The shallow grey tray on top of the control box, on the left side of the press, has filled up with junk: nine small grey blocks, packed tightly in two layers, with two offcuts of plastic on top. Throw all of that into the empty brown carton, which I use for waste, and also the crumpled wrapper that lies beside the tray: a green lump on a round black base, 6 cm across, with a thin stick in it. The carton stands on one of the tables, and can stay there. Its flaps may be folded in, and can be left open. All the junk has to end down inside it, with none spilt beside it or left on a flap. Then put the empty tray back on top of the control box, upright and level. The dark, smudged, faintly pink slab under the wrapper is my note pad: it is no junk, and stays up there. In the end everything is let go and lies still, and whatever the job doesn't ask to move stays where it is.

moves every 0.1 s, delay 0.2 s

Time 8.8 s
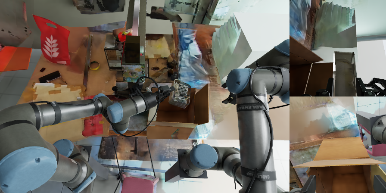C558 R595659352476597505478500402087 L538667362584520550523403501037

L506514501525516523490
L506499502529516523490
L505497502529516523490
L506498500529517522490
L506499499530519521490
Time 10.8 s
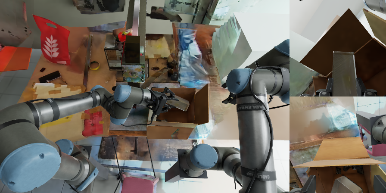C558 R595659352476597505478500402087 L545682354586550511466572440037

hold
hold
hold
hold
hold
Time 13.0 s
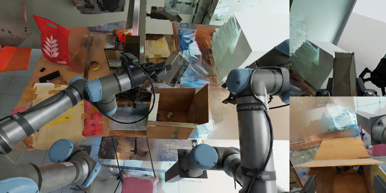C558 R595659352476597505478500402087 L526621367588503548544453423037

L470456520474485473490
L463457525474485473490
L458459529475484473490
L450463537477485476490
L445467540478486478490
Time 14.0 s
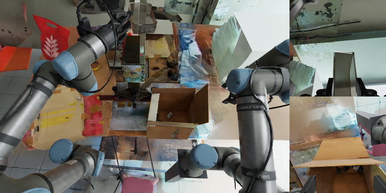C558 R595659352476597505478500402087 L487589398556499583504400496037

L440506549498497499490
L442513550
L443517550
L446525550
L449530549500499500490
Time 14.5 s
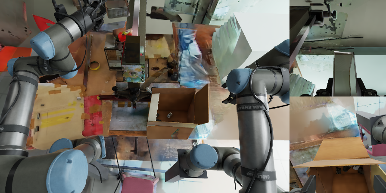C558 R595659352476597505478500402087 L460592421552500585500400500037

L455539547
L459546546
L466555543500501500490
L471560540500502500490
L481567535500503500490
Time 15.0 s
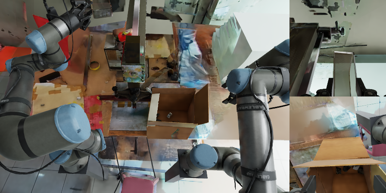C558 R595659352476597505478500402087 L439608444551500586500400500037

L486570532500503500490
L491573529500503500490
L492573528500503500490
L494573527499503500490
L495572527499503500490
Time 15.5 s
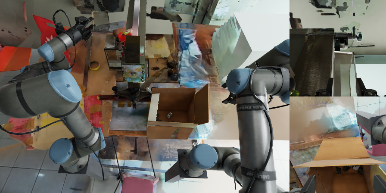C558 R595659352476597505478500402087 L432639459555500583500400499037

L499562522500503500490
L502552517
L509540510
L512535507
L511524503
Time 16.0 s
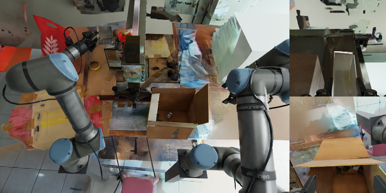C558 R595659352476597505478500402087 L431668469558500581500400500037

L508517502
L504507501
L502504501
hold
hold
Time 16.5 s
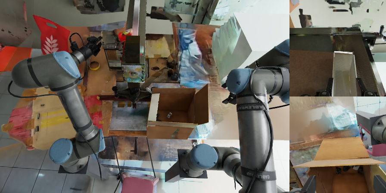C558 R595659352476597505478500402087 L434676471558500581500400500037

L501501500500501500521
L500501500500501500521
L493500494500500500521
L484499489500499500512
L482493485502500510500
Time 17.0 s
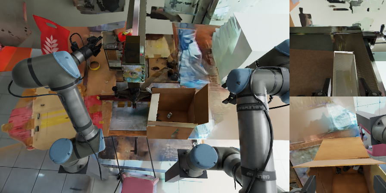C558 R595659352476597505478500402087 L434677470559500581500400500052

L484488486504501520500
L491479491506503531500
L496474496507505534500
L501470499507508537500
L503471499507511537500
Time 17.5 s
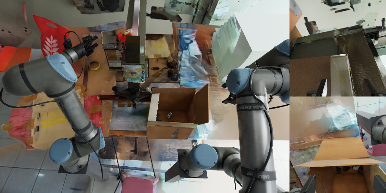C558 R595659352476597505478500402087 L428673466559511580526404494058

L507474499506515537500
L510477499506518537500
L515481500506522536500
L518484501507525535500
L523489502507530532500
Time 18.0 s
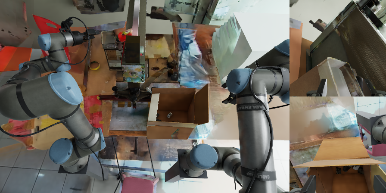C558 R595659352476597505478500402087 L430662466561538570572436473058

L526492502506532531500
L529496502506536528500
L530498502506538526500
L531499503507542521500
L532499503507543519500
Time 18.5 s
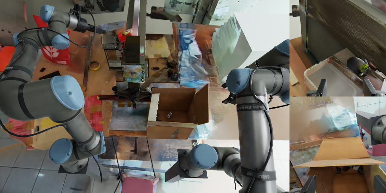C558 R595659352476597505478500402087 L441658466564563543568479430058

L528500503506541514500
L524500502505538510500
L513500501503523505500
L506500500502510502500
L500500500
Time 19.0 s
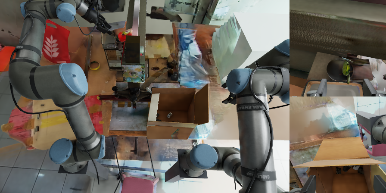C558 R595659352476597505478500402087 L453658467564576509516499401058

hold
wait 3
L506505500500501500494
L511512500500502500494
L518522500500503500485
L520528501499504500490
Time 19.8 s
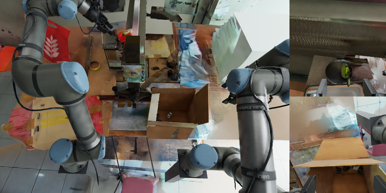C558 R595659352476597505478500402087 L455659467563577507511500401055

L518525501499503500486
L514519501499502500495
L510514501500500500492
L509513501
L505509501500500500473
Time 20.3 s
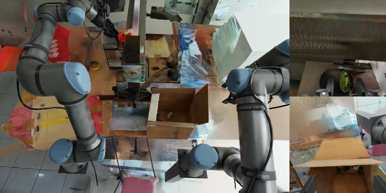C558 R595659352476597505478500402087 L462668467564577504506500400038

L503504500499500500476
L501502500499500500478
L501502500499500500492
L500502500
L500502500
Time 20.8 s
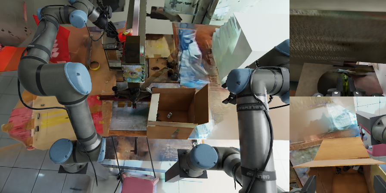C558 R595659352476597505478500402087 L464670467564577504507500400011

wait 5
L499490500
L498479500
L496464500501498499500
L493457499501496498500
L492457498501494498500
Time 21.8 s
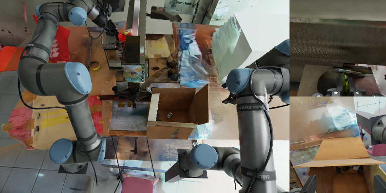C558 R595659352476597505478500402087 L464666467564577504506499400012

L493461498501494498500
L496477499501496499500
L498489499
L499497499
L499497499
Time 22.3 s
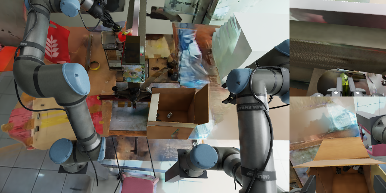C558 R595659352476597505478500402087 L461651467565575509513500401012

L499498500
L499498500
L499498500
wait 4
L498486499500498499500
L495473498500496498500
L491448496501491497500
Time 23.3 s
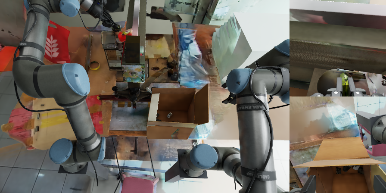C558 R595659352476597505478500402087 L461650467565575509514500401012

L489433494501488497500
L498425482501486496500
L508428472501486496500
L524439459501487497500
L533447453501488498500
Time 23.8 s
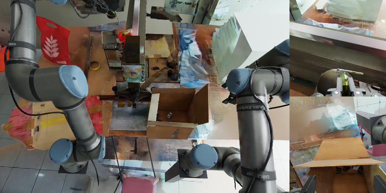C558 R595659352476597505478500402087 L458624463566572521530500405012

L542459445500490499500
L544464443500491499500
L548472442500493500500
L550476442500493500500
L552481441500494500500
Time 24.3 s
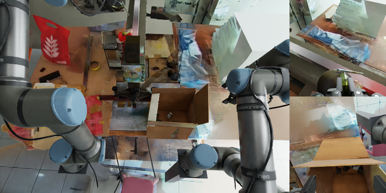C558 R595659352476597505478500402087 L474602439564570533546500411012

L552484440500494500500
L553490440500495500500
L554494440499495500500
L555503441499496500500
L555510442499497501500
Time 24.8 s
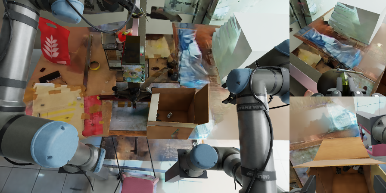C558 R595659352476597505478500402087 L497594411560570539554500416012

L554524445
L552532448
L547546455499502502500
L544554460499503502500
L538565468498505502500
